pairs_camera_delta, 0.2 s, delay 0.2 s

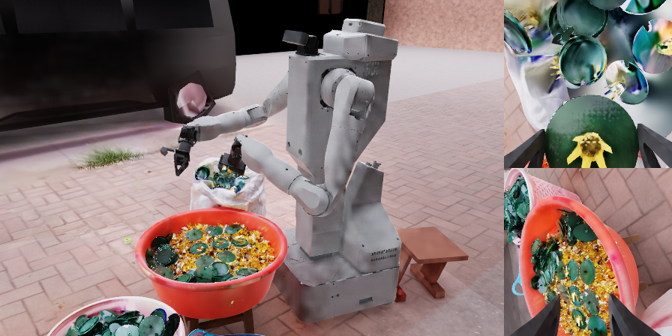R -338 18 2028, -18 89 -42, -8 41 91, 39. L -105 23 2055, -26 59 77, 95 30 9, 76. Camera 1078, 0 -94 -34

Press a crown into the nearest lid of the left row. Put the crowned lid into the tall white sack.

R: position x=-2 y=-3 z=-2 rotation rx=-0.4 ry=+0.0 rz=+0.3 grip=+1 | L: position x=+1 y=+9 z=+49 rotation rx=-1.0 ry=+4.7 rz=-3.7 grip=-40
